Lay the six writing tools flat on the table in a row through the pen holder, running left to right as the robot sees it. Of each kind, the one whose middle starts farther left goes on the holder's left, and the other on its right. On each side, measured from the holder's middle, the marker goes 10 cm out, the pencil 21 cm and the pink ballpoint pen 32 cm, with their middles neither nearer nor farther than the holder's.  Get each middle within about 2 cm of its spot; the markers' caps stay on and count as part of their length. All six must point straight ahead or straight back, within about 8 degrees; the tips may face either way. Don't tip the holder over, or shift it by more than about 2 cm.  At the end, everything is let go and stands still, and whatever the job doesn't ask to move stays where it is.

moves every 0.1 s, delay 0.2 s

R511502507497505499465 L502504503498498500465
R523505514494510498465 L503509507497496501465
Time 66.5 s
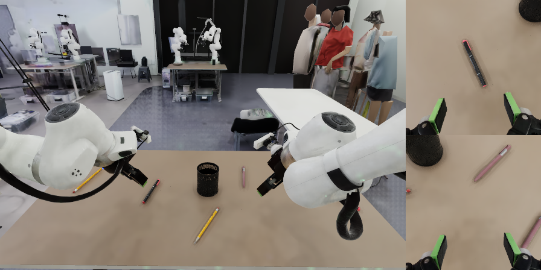C527 R554622396482588545578485561080e602506279 L445617398519586548585510448081e397508275

R537508525487519497468 L507516514493491502467
R541510529482527497477 L508520518489486502477
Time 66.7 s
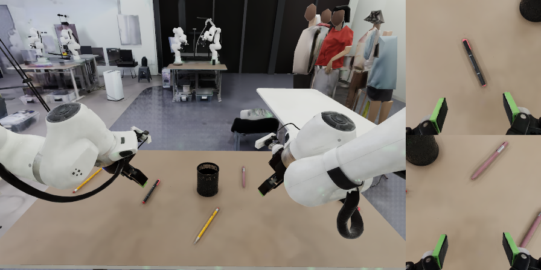C527 R557623397485589543581487557073e601506280 L445618398518587546586509450074e398508276

R542511531479529497486 L510519519487485501486
R538511529480529499494 L509517519488485501495
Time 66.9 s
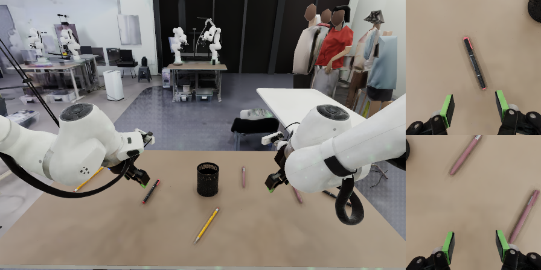C527 R566625402493593535590491543055e600507285 L446623401513590542590507457056e401508282

R536514526482526502500 L507516515490488500500
R536513526484523504500 L506514514492490500500
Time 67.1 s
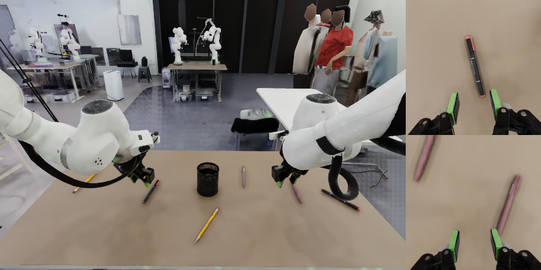C527 R575628408501598521597494523045e599508294 L448627405509593534594503467046e404509289

R526510520490515504500 L504510510495494499500
R516506514494508502500 L504506507497497500500
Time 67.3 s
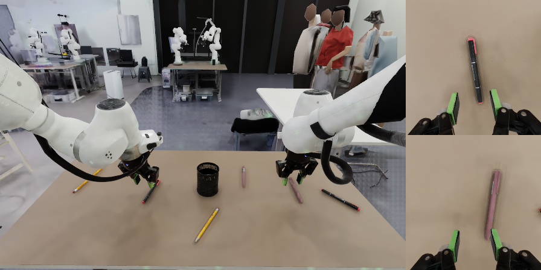C527 R583631414502600508600498505045e599510305 L449630408506596528597501475046e406511296

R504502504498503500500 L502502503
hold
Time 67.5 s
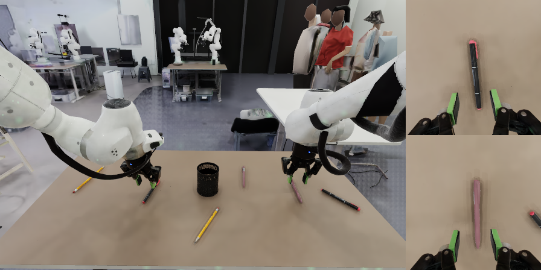C527 R588633418500600501600500495045e601513312 L450632410506597526598500478046e407512300

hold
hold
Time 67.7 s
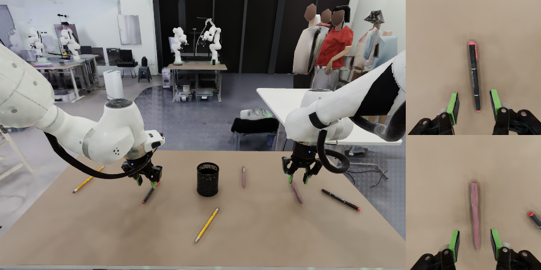C527 R589633418500600499600500493045e601514313 L450633410505597525598500479046e407512301

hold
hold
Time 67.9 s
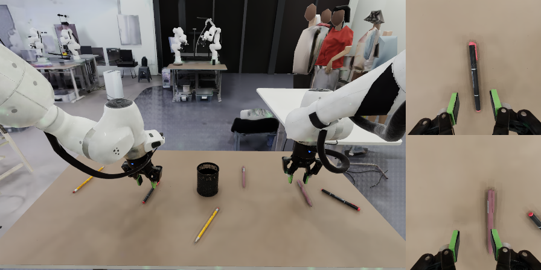C527 R589633419500600500600500493045e601514313 L451633410505597525598500479046e407512301

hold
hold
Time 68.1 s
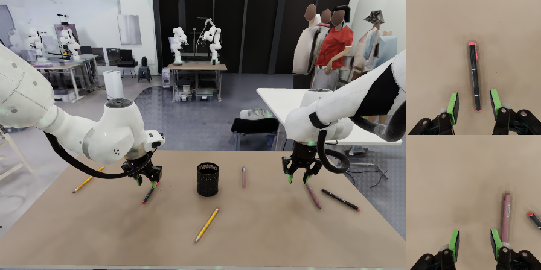C527 R589633419500600500600500494045e601514313 L450633410505597525598500479046e407512301

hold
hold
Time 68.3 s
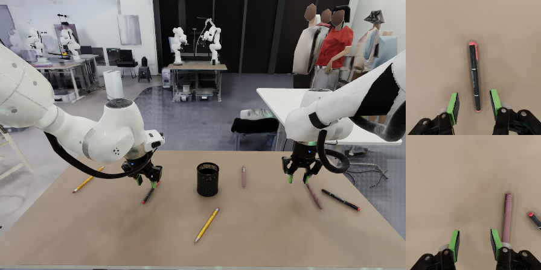C527 R589633419500600500600500494045e601514313 L450633410505597525598500479046e407512301

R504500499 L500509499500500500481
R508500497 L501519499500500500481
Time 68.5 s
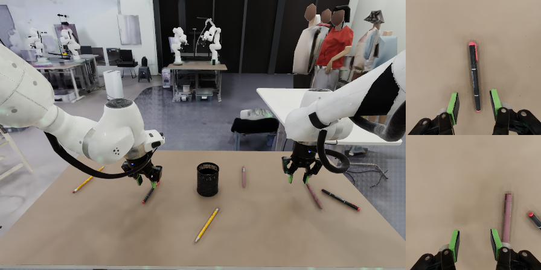C527 R589633419500600500600500494045e601514313 L450632410505597525598500479046e407512301

R515500493500499500500 L501524500501501500483
R520500490 L501520502501501500492
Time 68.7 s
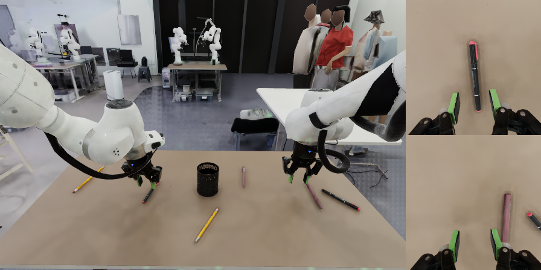C527 R590633419500600500600499493045e601513313 L450634410505597525598500479040e407512302

R522500490500498501500 L499512501
R520500491 L500508501
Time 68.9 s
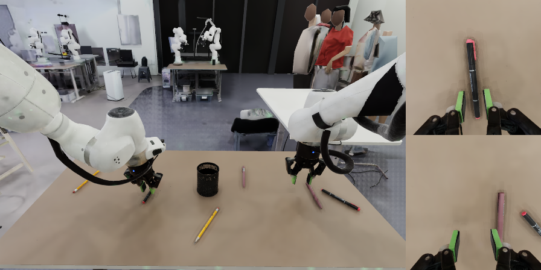C527 R593633417501600499600499494045e601513312 L451640410505597525598500478027e408513305

R515500492 L500506501
R513500493501499500500 L500504501
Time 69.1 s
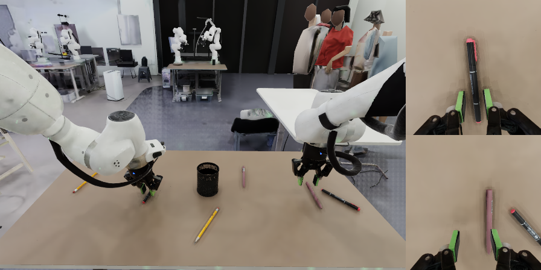C527 R598633415501600499600499495045e602512310 L451641410505597525598501478027e408514306

R508500495 L500502500500500499473
R507500496 L501502500500500499473
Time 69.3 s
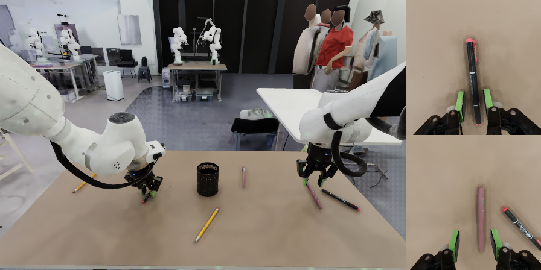C527 R601633414500600499600499496045e603512309 L451643410505597525598500478027e408514307

R503500498 L501502500500500500475
L500501501500500500485
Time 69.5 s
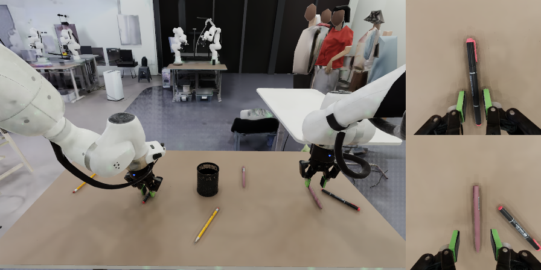C527 R603633413501600500600499496045e603511308 L451643410505597525598500478020e408514307

L500501501500500500489
L500501500500500500489
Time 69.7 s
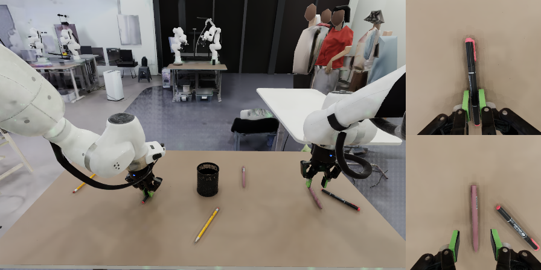C527 R604633413501600500600499496045e603511308 L451643410505597525598500478011e408514307

L501493500500500500490
L501486500
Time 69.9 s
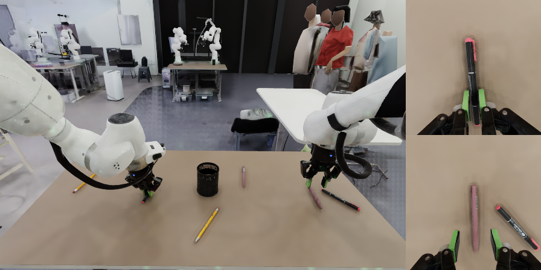C527 R604633413501600500600499496045e603511308 L451643410505597525598500478011e408514307

L500474500
L499469498
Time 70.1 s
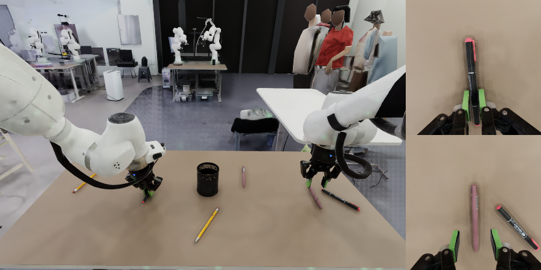C527 R604633413501600500600499496045e603511308 L451642410506597525598500478011e408514306

L499481498
L499496498
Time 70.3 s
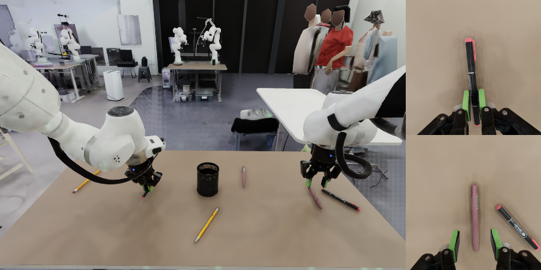C527 R604633413500600500600500496045e603511308 L451636411505597525598500479011e407513303

L500504500
hold
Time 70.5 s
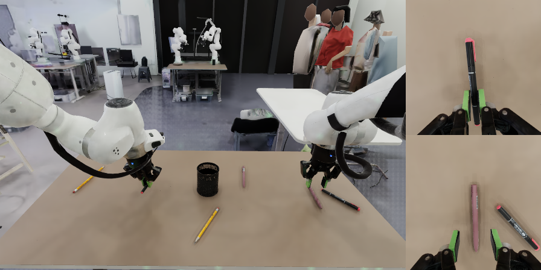C527 R604633413500600500600500496045e603511308 L451632410505597525598500478011e407512300

hold
hold
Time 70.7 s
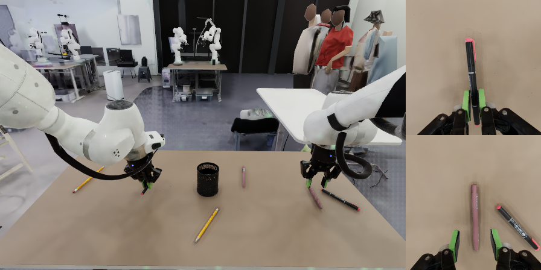C527 R604633413500600500600500496045e603511308 L451633410505597525598500478011e407512301

hold
hold
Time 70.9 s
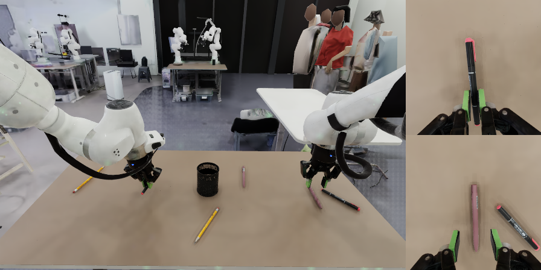C527 R604633413500600500600500496045e603511308 L451633410505597525598500478011e407512301

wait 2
R501509499500500500481 L508500500500499499490
R501519499500500500481 L515499501
R501523500500500500484 L529499503500495498490
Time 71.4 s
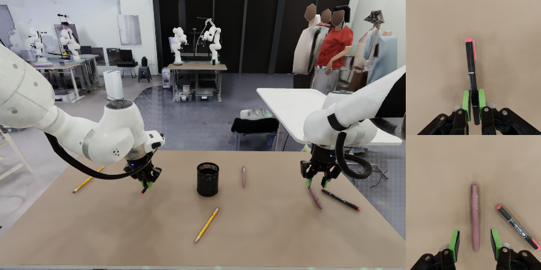C527 R604634413500600500600500496044e603511308 L451633410506597525598500479011e407512301

R501520502500500500493 L536500505499492498490
R501511502 L542502506499491497490
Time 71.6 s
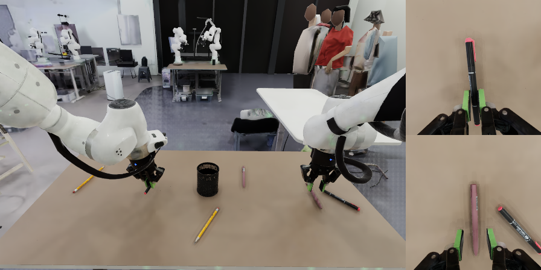C527 R604638412500600500600500496030e603512309 L455632410506597525598499481011e408512301

R500508501 L542502506499490497490
R500506501 L537508506500491497490
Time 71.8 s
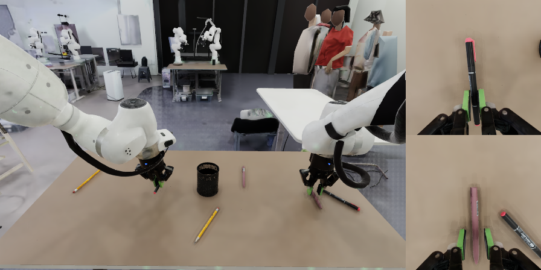C527 R604641413500600500600500496026e604513312 L463632411507597525599496487011e410514304

R500505501 L533512505500492498490
R500503501500500500473 L520516505500495498490
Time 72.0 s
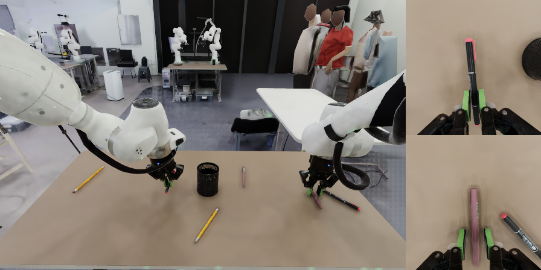C527 R604643413500600500600500496026e604513312 L472633412508597525600493494011e412515308

R500502501500500500473 L510517504501497499490
R500501501500500500476 L502514503
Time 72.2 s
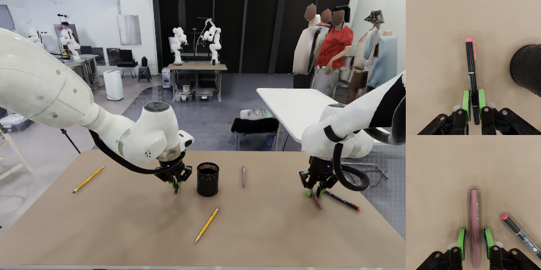C527 R604643413500600500600500496025e604513313 L478636412508596525600492499011e414517311

R500501501500500500485 L501511501
R501501501500500500490 L501506501
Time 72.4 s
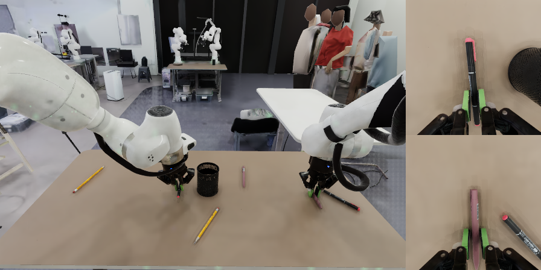C527 R604644413500600500600500496012e604513313 L479639413508596525600491501011e416519313

R500501501500500500490 L500505502
R500494500500500500490 L501505502
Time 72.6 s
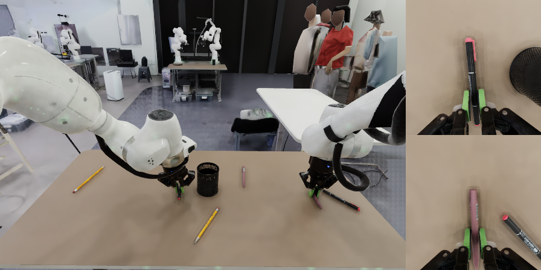C527 R604644413500600500600500496010e604513313 L479641413508596526600491501011e416519314

R500486500 L501504501
R500474500 L500502502
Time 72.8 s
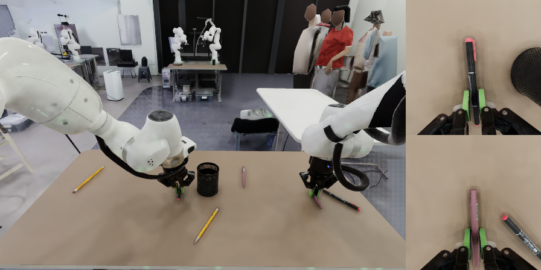C527 R604643413500600500600500496010e604513313 L479641413508596526600491501011e416519314

R500468499 L500501502
R499480498
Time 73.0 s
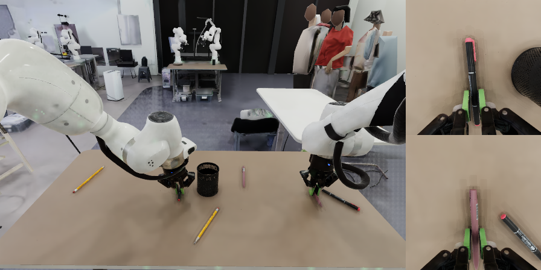C527 R604640413500600501600500496010e604513311 L479642413508596526600491501011e416520315

R499495498
R500503499
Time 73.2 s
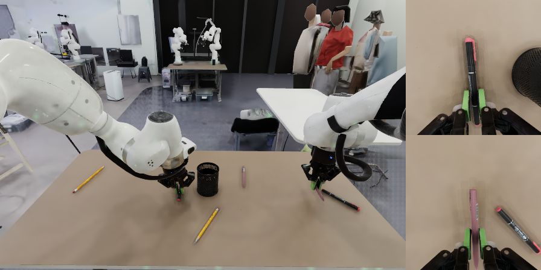C527 R604634413500600501600500496010e603512308 L479642413508596526600491501011e416520315

hold
R500498500
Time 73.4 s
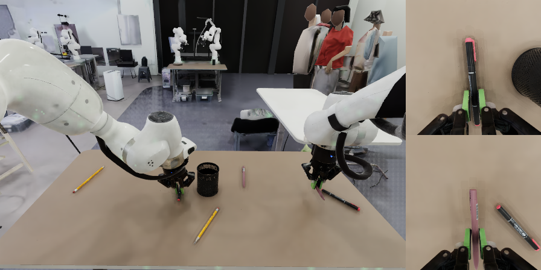C527 R604634413500600500600500496010e603511308 L479642413508596526600491501011e416520315

R499498500
R500498499
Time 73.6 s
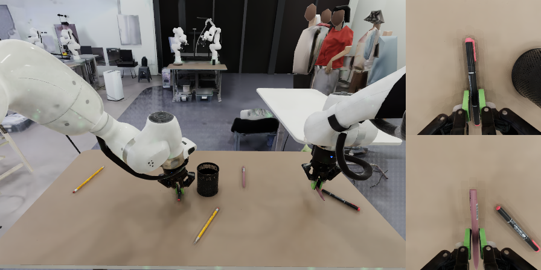C527 R604634413500600500600500496010e603511308 L479642413508596526600491501011e417520315

hold
hold
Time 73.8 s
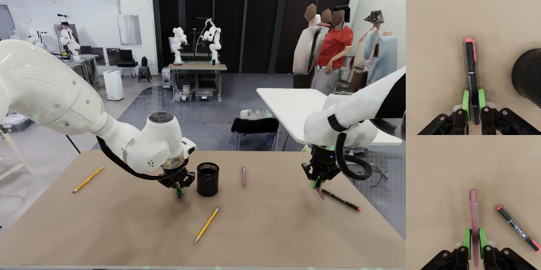C527 R604634413500600500600500496010e603511308 L479642414508596526600491501011e417520315

hold
hold
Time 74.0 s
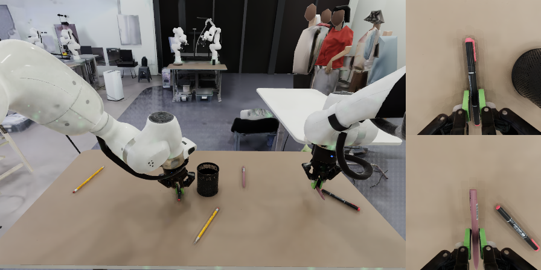C527 R604634413500600500600500496010e603511308 L479642414508596526600491501011e417520315

R494499502 L500499500500500500517
R488499504 L500499500500500500517
R477499508500499500490 L500484499500500500517
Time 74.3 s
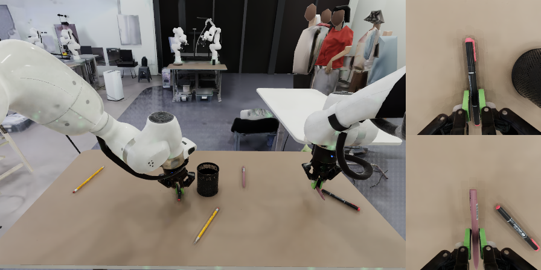C527 R604634413500600500600500496010e603511308 L479642414508596526600491501011e417520315

R472500511499498500490 L500470499500500501509
R469504513499498500490 L500449499499501501500
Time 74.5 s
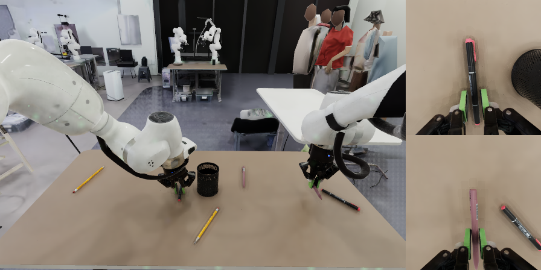C527 R600633414500600501600500497010e603512308 L479642414508596526600491501022e416519314

R470507514500498499490 L501440500499502501500
R478513510500498499490 L510443512499503501500
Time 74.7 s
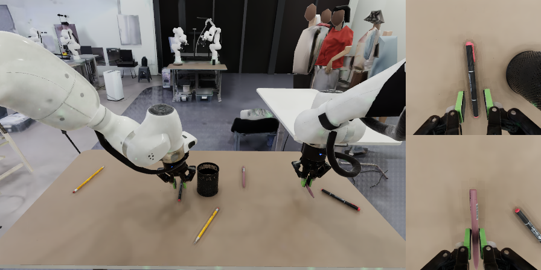C527 R594633416499600500600501498010e602512310 L480634414508596527600492501028e415518311

R485516508 L517451522499503502500
R496516505 L531478536498503502500
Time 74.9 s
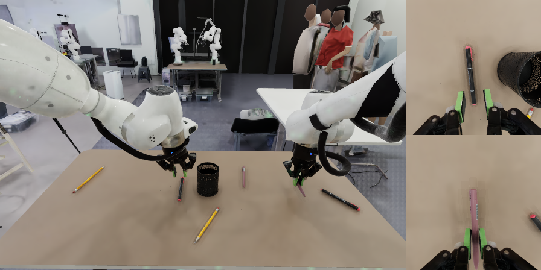C527 R587635418500600500600500500010e600514313 L480620415508596527600492499028e414515307

R499513504 L538498544499503502500
R500509502 L547516540500503502500
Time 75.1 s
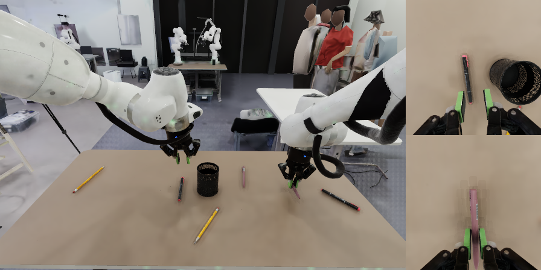C527 R585639418500600499600500501010e600515315 L484611421507596526600494497028e415517309

R500507501 L551518532500503502500
R501506501 L554518515499503503500
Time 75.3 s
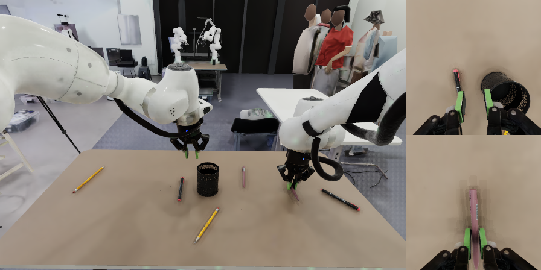C527 R585641419500600499600500501010e600516317 L493613430506596526600495495028e420523318

R501505501 L555520507500502503500
R501504502 L555522497500502502500
